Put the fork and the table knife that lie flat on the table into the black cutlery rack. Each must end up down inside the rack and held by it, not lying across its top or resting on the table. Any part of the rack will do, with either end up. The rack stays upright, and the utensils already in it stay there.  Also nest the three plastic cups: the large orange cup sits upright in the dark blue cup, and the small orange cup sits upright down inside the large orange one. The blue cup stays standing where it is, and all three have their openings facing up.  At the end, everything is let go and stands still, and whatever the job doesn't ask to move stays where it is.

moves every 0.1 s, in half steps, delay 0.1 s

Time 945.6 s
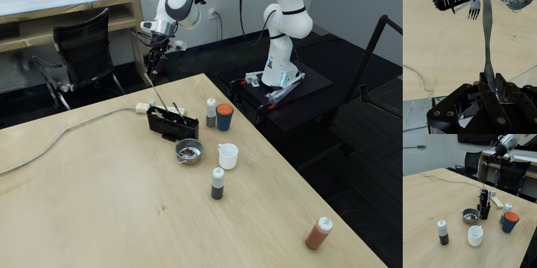C544 R447661493472575440573476436021e568564560

R496498498
hold
hold
hold
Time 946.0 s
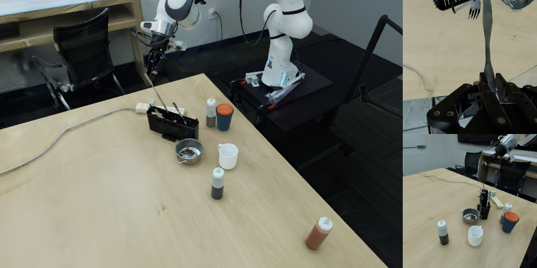C544 R447661493472575440573476436021e567564560

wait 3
R506516501
R511532501
R517548501
R517548501
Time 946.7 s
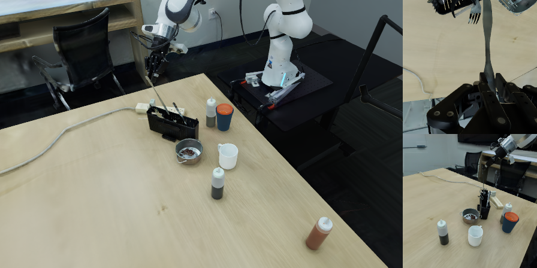C544 R448664493472575440573476436021e567565560

R519548502
R519548502
R519550502
R519550502
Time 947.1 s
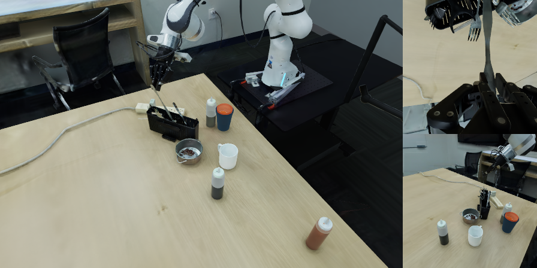C544 R452676494472575440573476436021e565566558

R517548501
R514540502
R511530501
R508522502
